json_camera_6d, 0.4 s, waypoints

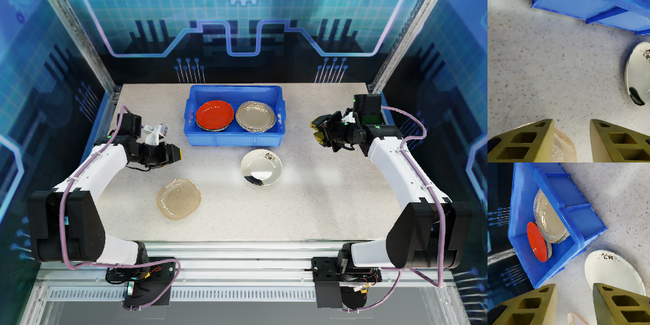R 221 -101 811, -49 -17 86, 42 81 40, 27. L -220 -13 849, 53 9 84, 83 -27 -50, 28. Camera 846, 0 -50 -87
{"right": {"position": [0.221, -0.101, 0.811], "rotation": [0.764, -0.558, 0.324, 0.422, 0.812, 0.404], "gripper": 0.027}, "left": {"position": [-0.220, -0.013, 0.849], "rotation": [-0.177, -0.960, 0.218, 0.827, -0.265, -0.496], "gripper": 0.028}}

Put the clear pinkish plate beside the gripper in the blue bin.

{"right": {"position": [0.221, -0.101, 0.811], "rotation": [0.762, -0.559, 0.326, 0.422, 0.811, 0.404], "gripper": 0.028}, "left": {"position": [-0.300, 0.088, 0.815], "rotation": [0.012, -0.985, 0.171, 0.869, -0.075, -0.490], "gripper": 0.028}}
